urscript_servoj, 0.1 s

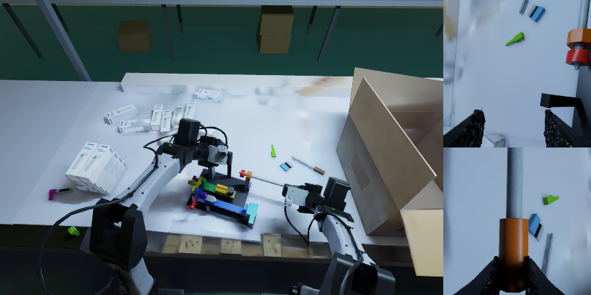R joints -19 79 39 -6 -32 -92, 360 -260 117, 73 30 -61, 68 -20 71, 20. L joints -16 102 86 -26 31 80, 446 11 223, 46 -67 -58, -74 7 -67, 47. Camera -53 -8 872, 62 3 -78, 4 -100 -1
servoj([-0.3291, 1.3840, 0.6879, -0.0999, -0.5558, -1.6040]) # right
rq_move(201) # right
servoj([-0.2867, 1.7833, 1.4943, -0.4486, 0.5342, 1.4039]) # left
rq_move(127) # left

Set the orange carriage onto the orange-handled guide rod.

rq_move(255) # right
servoj([-0.2400, 1.8948, 1.6757, -0.5888, 0.4558, 1.2735]) # left
rq_move(126) # left
